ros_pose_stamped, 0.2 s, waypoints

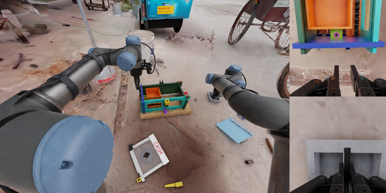R 758 -588 21, 0 0 -100, -99 13 0, 10. L 617 98 256, -1 0 -100, -99 -17 1, 20. Camera 94 4 750, 66 6 -75, 6 -100 -3
right_pose: {position: {x: 0.7575, y: -0.5885, z: 0.0208}, orientation: {x: -0.660, y: 0.752, z: 0.000, w: 0.001}}
right_gripper: {position: 0.0096}
left_pose: {position: {x: 0.6174, y: 0.0983, z: 0.2564}, orientation: {x: 0.764, y: -0.645, z: -0.005, w: 0.004}}
left_gripper: {position: 0.0196}

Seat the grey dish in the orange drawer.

right_pose: {position: {x: 0.7569, y: -0.5856, z: 0.0523}, orientation: {x: -0.663, y: 0.749, z: 0.002, w: 0.000}}
right_gripper: {position: 0.0000}
left_pose: {position: {x: 0.6194, y: 0.1259, z: 0.2675}, orientation: {x: 0.764, y: -0.645, z: -0.005, w: 0.004}}
left_gripper: {position: 0.0192}
